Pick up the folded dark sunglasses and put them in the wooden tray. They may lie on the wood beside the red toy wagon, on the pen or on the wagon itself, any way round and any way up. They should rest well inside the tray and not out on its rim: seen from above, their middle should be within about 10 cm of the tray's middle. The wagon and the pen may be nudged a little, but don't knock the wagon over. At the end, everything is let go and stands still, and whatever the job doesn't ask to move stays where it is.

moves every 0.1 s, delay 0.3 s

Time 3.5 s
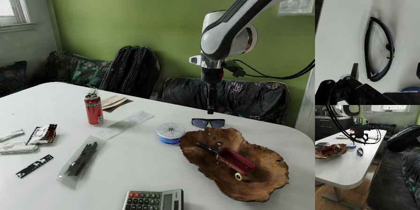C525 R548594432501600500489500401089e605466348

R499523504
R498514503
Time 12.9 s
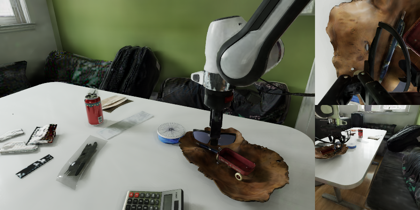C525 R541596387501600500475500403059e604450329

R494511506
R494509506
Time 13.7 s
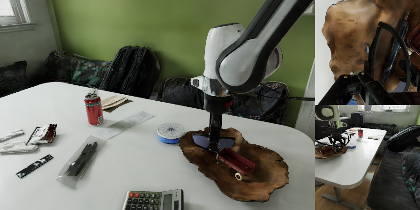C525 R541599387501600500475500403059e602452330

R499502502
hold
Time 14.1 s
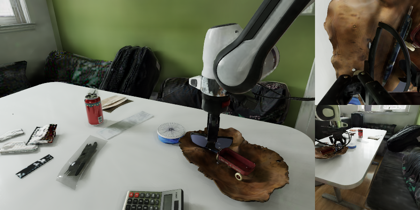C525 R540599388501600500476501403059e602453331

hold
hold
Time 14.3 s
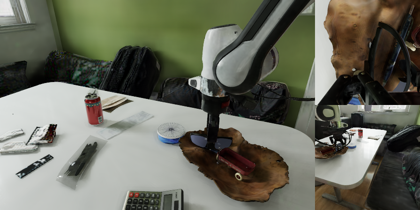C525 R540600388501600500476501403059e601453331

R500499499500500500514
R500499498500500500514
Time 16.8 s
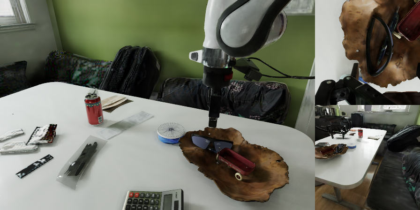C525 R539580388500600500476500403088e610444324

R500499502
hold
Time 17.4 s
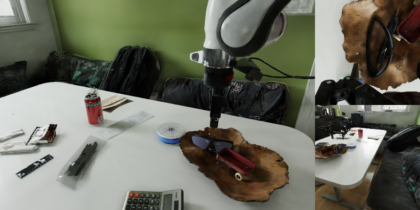C525 R540580388501600500476500403088e610444324

R498499500
hold
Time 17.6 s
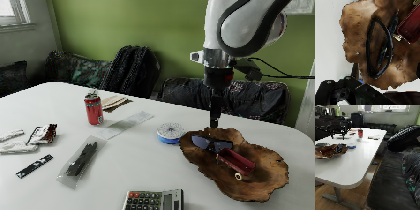C525 R540580388501600500476500403088e610444324

hold
hold
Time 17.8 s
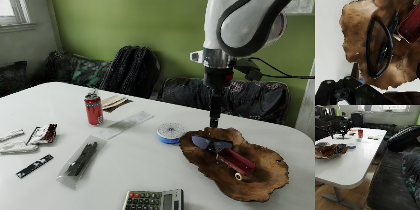C525 R540580388501600500476500403088e610444324

hold
hold
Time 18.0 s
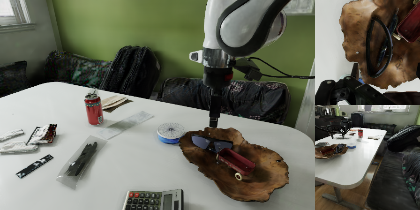C525 R540580388501600500476500403088e610444324

hold
hold
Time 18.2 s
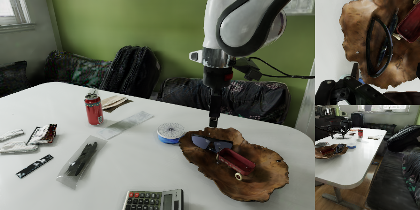C525 R540580388501600500476500403088e610444324

hold
hold
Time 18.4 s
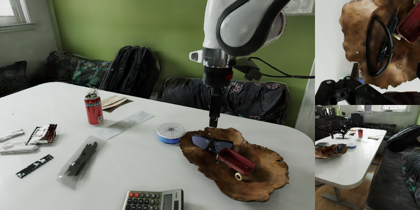C525 R540580388501600500476500403088e610444324

hold
hold
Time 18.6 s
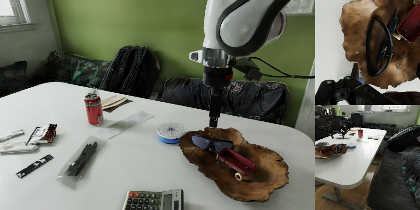C525 R540580388501600500476500403088e610444324

hold
hold
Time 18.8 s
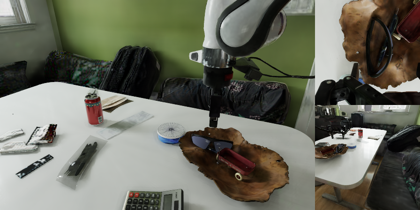C525 R540580388501600500476500403088e610444324

hold
hold
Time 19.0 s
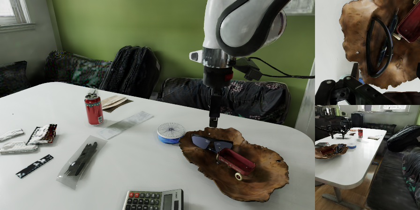C525 R540580388501600500476500403088e610444324

done
